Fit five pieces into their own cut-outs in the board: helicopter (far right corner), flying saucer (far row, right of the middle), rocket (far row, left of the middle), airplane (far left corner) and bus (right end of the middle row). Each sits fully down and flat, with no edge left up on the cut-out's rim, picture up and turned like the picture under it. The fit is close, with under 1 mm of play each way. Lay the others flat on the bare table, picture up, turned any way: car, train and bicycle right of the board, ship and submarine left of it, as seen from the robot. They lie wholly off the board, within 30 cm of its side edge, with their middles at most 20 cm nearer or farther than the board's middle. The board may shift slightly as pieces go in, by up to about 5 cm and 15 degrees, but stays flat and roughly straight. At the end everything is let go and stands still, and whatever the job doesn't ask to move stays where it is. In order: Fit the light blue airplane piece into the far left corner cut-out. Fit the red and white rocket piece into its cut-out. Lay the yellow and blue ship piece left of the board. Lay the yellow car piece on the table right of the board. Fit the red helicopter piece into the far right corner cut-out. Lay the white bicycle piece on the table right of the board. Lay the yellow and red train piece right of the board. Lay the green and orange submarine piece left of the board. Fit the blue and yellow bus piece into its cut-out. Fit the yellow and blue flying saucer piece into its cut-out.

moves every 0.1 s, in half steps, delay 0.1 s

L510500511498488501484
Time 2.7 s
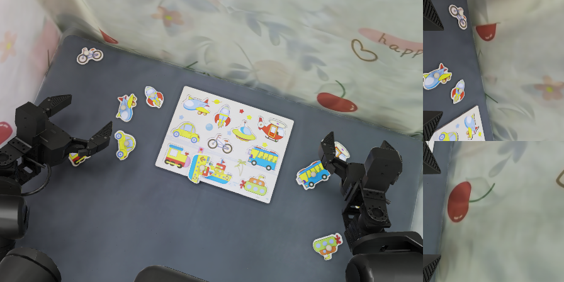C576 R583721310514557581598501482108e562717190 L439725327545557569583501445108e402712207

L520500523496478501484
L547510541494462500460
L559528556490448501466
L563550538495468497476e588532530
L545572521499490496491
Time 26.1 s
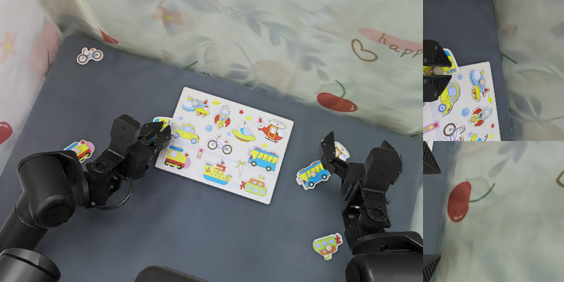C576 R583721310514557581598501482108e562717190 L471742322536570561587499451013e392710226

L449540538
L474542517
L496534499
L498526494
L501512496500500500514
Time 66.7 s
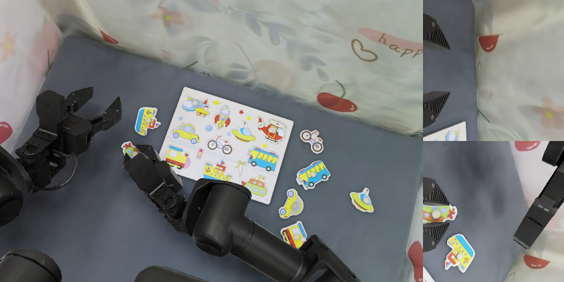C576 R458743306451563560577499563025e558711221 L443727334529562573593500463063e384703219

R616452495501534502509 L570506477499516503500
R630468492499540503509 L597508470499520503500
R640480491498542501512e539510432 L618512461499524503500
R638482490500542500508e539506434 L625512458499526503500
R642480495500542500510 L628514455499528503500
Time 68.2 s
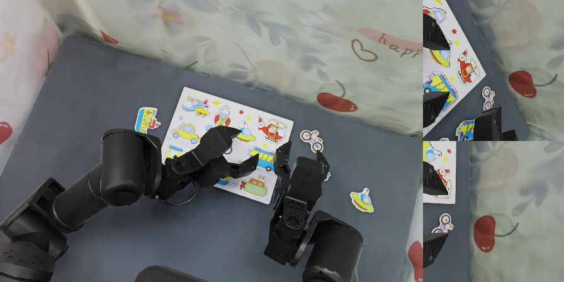C576 R561723301531562572592500461060e569715189 L531736304562568539553501415063e419715256

R643478492500544500500 L626514456499526503500e576480563
R642476495503544501500e487506523 L621516460499524503500
R637476494503540501500e491504528 L617518459499526504500
R620480492502536499500 L597516468499522504500
R602482496502530499500 L582516473499516503500
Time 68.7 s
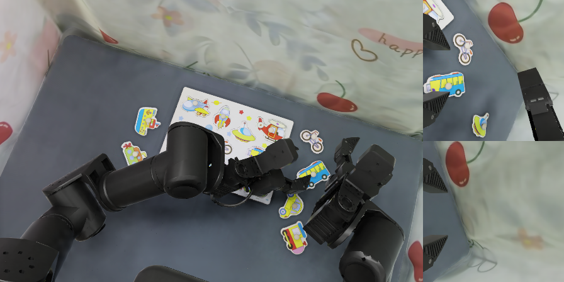C576 R595719299554562557573500431064e569715193 L561740294567570524533500406063e437711268

R567488499501520502500 L549522484501510502500e528476528
R546490499500514500500 L527526491501506502500e508480525
R521494499502506499500 L505520503
R508496499 L500508500
hold
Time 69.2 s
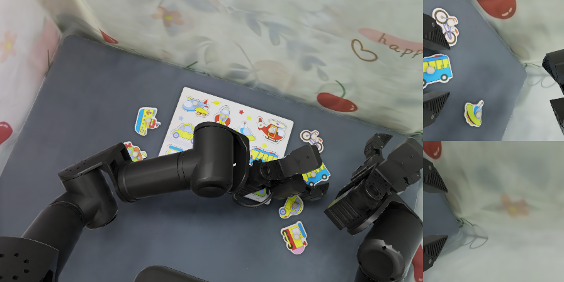C576 R605717299559562552565500424064e570714196 L568743292568571520529500404063e443707273

hold
hold
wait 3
L500516500500500500465
L498532501500500500465
L496538499501500502473
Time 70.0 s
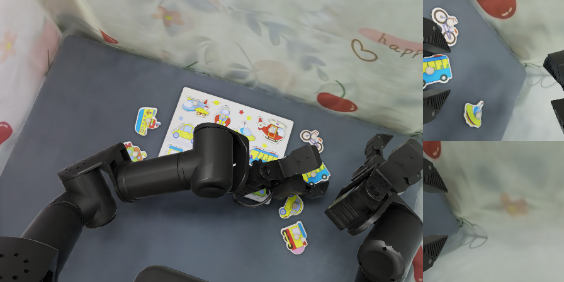C576 R605717298559562552565500424064e570714196 L568746292568570521529500404038e443707273

L497536497499500503490
L499520496498500501469
L497510499500500500471
L499504498500500500480
L499504496500500500488
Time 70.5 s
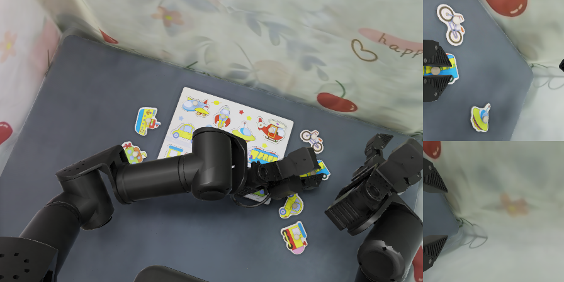C576 R605717298560562552565500424064e570714196 L568750292568570521529500404012e442708273

L499504496498500501488e498496507
L499504496498500501488e498496507
hold
hold
hold
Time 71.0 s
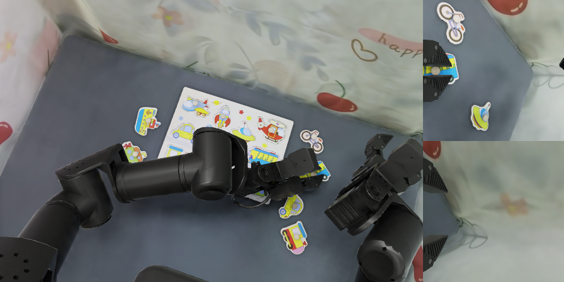C576 R605717298560562552565500424064e570714196 L568750292568570520529500404012e440706275

hold
L498486501
L496468501
L472450509502524499490
L451436516501546496490
L425454540504556499490
L420472531504564499490
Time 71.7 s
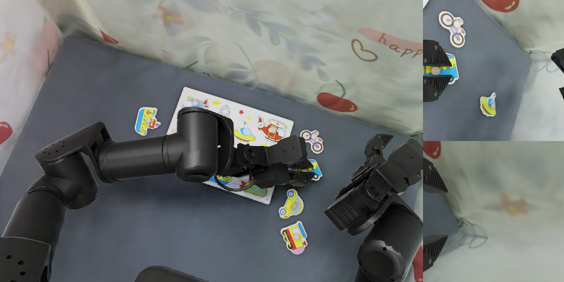C576 R605717298560562552565500424064e570714196 L558741293571571499501498400012e432697284

L412494534504566499490
L411504532504564499490
L425518527503552501490
L442522522503542501490
L468526513500524500490
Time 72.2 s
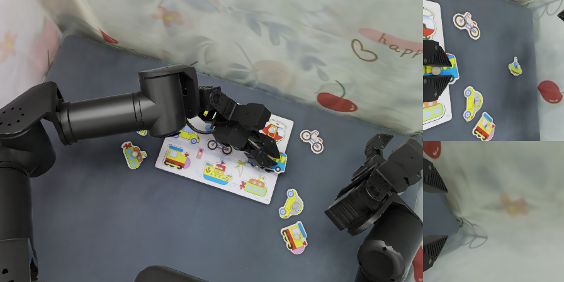C576 R605717298560562552565500424064e570714196 L538743299561570464450500413012e420682294

L490526508500508500490
L501514497
L503504495e503512495
L503496497e501510496
L505492496
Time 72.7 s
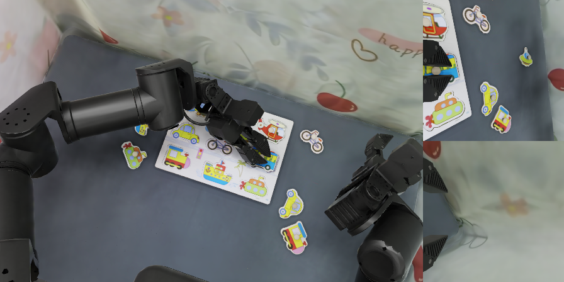C576 R605717298560562552565500424064e570714196 L536747301560571463447499415012e421683294

L505492496
L504494494
L505496496
L504496499
hold
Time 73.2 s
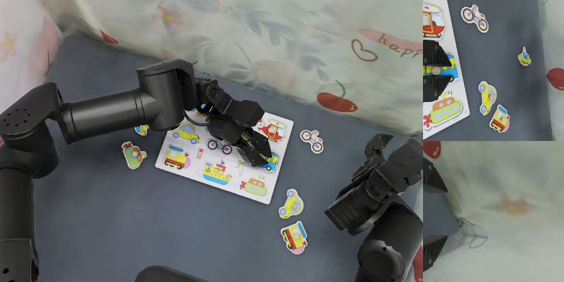C576 R605717298560562552565500424064e570714196 L536746300560571462447500415012e421683294

hold
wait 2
L500504500
L498508501
L497510499
L499510498
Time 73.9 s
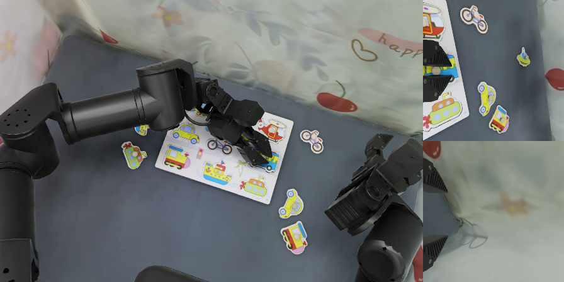C576 R605717298560562552565500424064e570714196 L536747300560570462447500415012e421684294

L500510500
L500510500
L498510501
L499510498
L499508498
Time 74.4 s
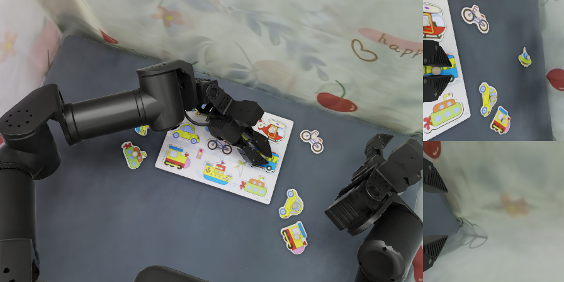C576 R605717298560562552565500424064e570714196 L537748300560570462447500415012e422684293

L499506498
L498504501
L500504500
L500504500
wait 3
R499504496 L497502499500500500514
R498508494498498501500 L497502499500500500514
R497510492 L496484501500494500512
R497510492500496500500 L497466503500490500505
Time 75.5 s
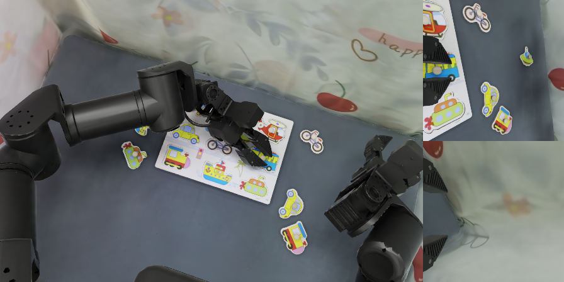C576 R605718298559562552566500425064e570714195 L536749300560571463448499414024e419684292

R497510491500496500500 L490456508501466497500
R498510488498496501500 L481458513504446494500
R496512487 L468470504503436495500
R495518485500494500500 L469474502502432493500
R494522481500494500500 L467476503502432493506e443552430
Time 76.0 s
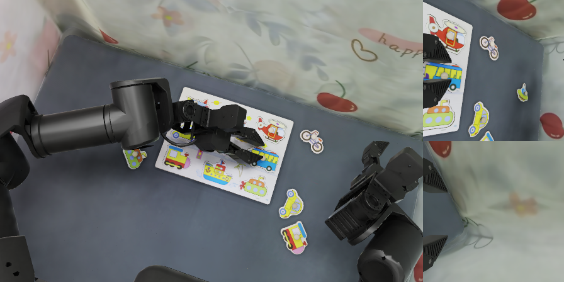C576 R603721295556562554569500428064e570714189 L530742305572570499496503400025e405687285

R496524476498496501500 L467480503502430493506e462564424
R494524477498496501500 L467482503502428493506
R494524477498494501500 L466486505502430493500
R492526475 L468486506502430493500
R496526474 L468490504500428494500e534580406
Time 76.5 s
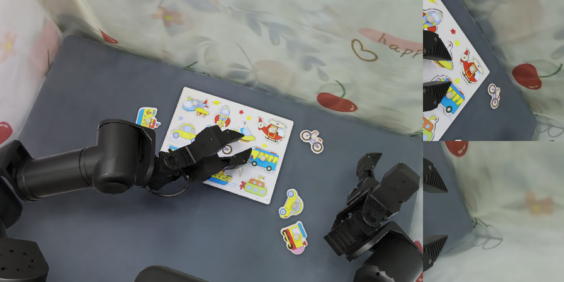C576 R602726290554563556572500431064e570713179 L521739309559566547559506419032e401702266

R492528475 L470490504499428492505e551580399
R489528474 L465494503499428492505
R487530475 L464496506500428494505
R487530475 L467498503499430492500
R490528476 L467500503499430492500e603540392
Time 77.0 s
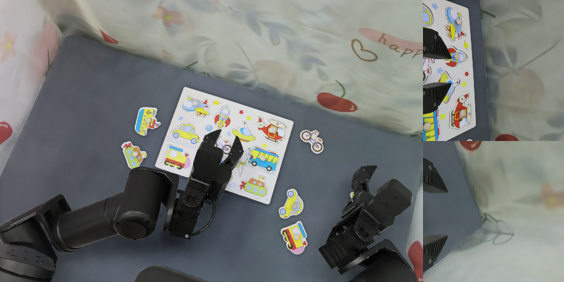C576 R601732284554563556572500431064e568711169 L511736312519561577596502474037e413718244

R490526476 L465500503498428494500e616528392
R491524480 L425498516495458497510
R491522484 L389490535497490499510
R491520486 L358476554502496499515e413486472
R491520486 L362472548502496499510e425482460
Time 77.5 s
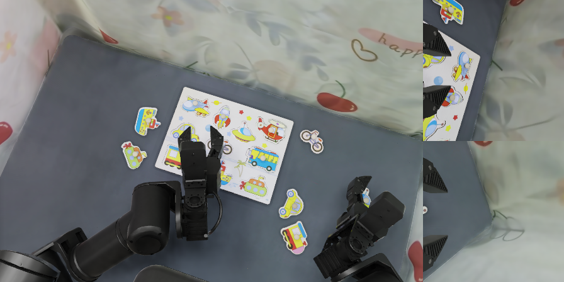C576 R599738280554563556572500431064e566709162 L491734318498562578600500503048e417720229

R491520486 L357476546502496499513
R491520486 L358474549502498499509
R492516490 L360472549503496501508e429468475
R494514494 L361472551e440468472
R497512497 L379478540
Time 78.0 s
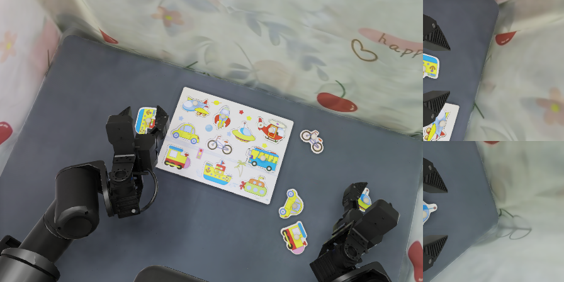C576 R598741277554563556572500431064e565708158 L458730329498562578600499503062e398713224

R497512497 L392478536
R497510497 L428484524
R497512499 L449488519
R497508499 L477494508
R497506499 L491496503
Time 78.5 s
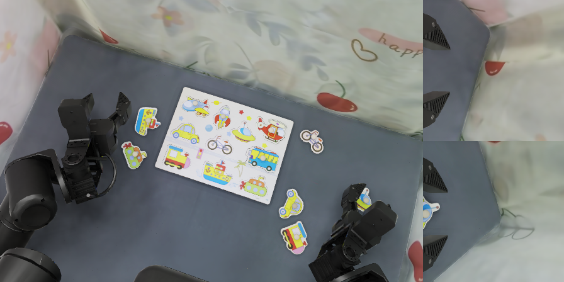C576 R598743277554563556572500431064e565707158 L441727334496562579600500505063e389708221

R497502499
L501496502
L501496502
L501496502
L501496502
L501496502
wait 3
R498516501500498500464
R496532499500498500464
R498540494498500501472
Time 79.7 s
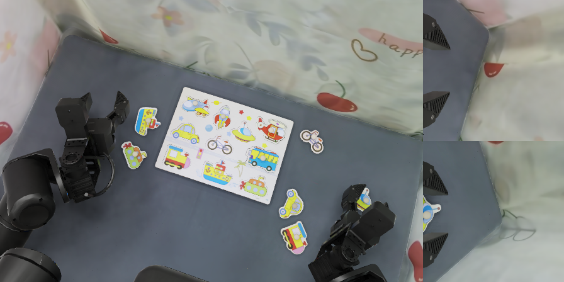C576 R598745277553563557573500432039e565707157 L442727334496562579600500505063e389708221

R499536496498500501489
R499520498500500500468
R499508498500500500470
R500502500500500500480
R500502500498500501488
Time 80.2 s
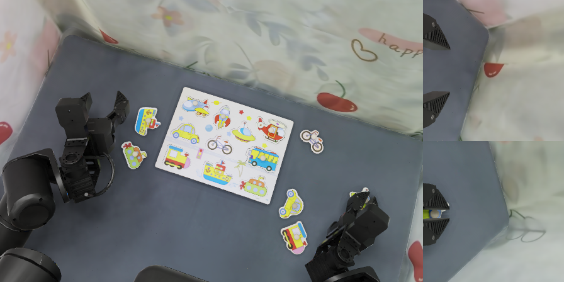C576 R597750276553563557573500432013e564707156 L442727334496561579600500505063e389708221

R500502500498500501488
R502502499500500500488
hold
hold
hold
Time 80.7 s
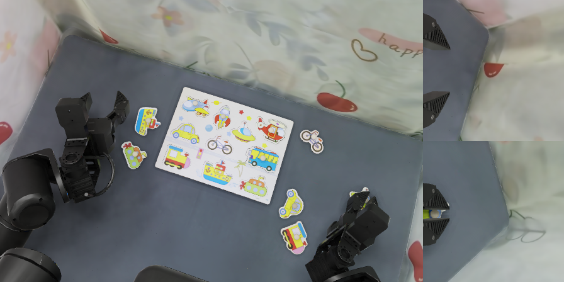C576 R597750277553563557573500432013e564707156 L442727334496561579600500505063e389708221

hold
R500490500
R498478501
R488468508
R479462520
R461460530
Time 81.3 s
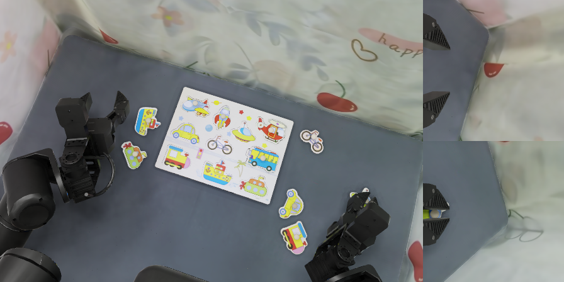C576 R596746277554564556573499431013e563708159 L442727334496561579600500505063e389708221

R447460537
R433470546
R423480553
R419488554
R419490554503494501490e484520560
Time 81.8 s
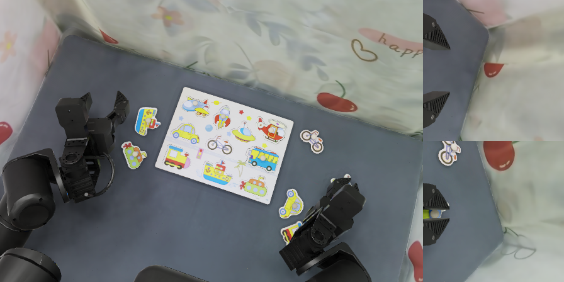C576 R580741286554563556573499431013e558714170 L442727334496561579600500505063e389708221

R418492553503492501490e491516554
R418492553503490501490
R418494553503486501490
R420494552503484501490
R425494548503484501490
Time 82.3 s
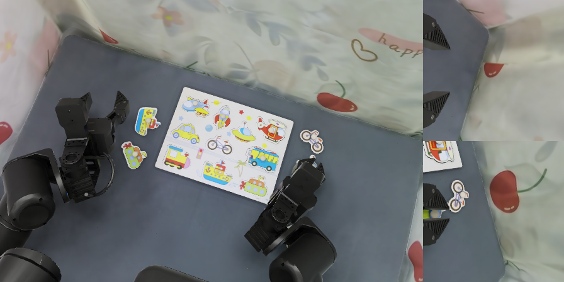C576 R561741298548564561579499438013e554717182 L442727334496561579600500505063e389708221

R427492546503484501490e499504547
R432492544502484499490e504502545
R436492542502484499490
R446494535502488499490
R455494530503490501490
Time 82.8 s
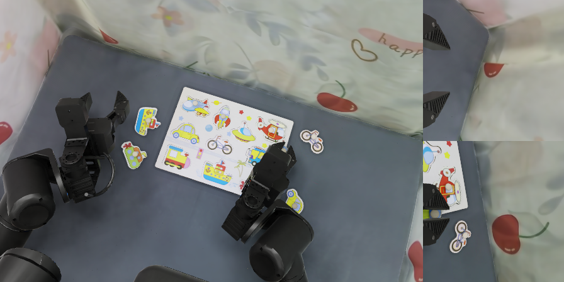C576 R545741307540564566586500449013e552718191 L442727334496561579600500505063e389708221

R464494525503492501490
R468494523502494499490e512498530
R469496521502494499490e516496528
R475494519502494499490
R478496516502494499490
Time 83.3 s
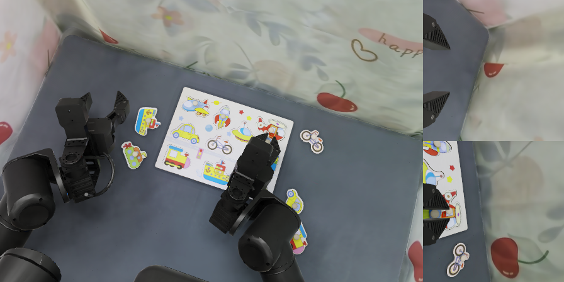C576 R537741312536563569589500454013e552718197 L442726334496561579600500505063e389708221

R476496516502494499490
R474496517502494499490
R474498517503494501490e510496524
R474500517e515496525
R480502517502496499490
